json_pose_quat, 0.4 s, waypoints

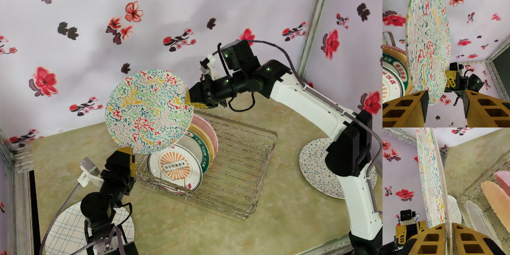R 466 22 306, 35 79 -50, 20 -59 -78, 4. L 371 215 272, 77 -61 19, -17 9 98, 37. Camera -196 262 964, 64 -24 -73, -35 -94 0
{"right": {"position": [0.466, 0.022, 0.306], "rotation": [0.455, -0.866, -0.009, -0.207], "gripper": 0.004}, "left": {"position": [0.371, 0.215, 0.272], "rotation": [0.691, 0.577, 0.265, 0.346], "gripper": 0.037}}

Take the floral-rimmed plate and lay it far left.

{"right": {"position": [0.463, 0.019, 0.329], "rotation": [0.468, -0.853, -0.020, -0.230], "gripper": 0.000}, "left": {"position": [0.374, 0.216, 0.266], "rotation": [0.687, 0.579, 0.283, 0.337], "gripper": 0.038}}
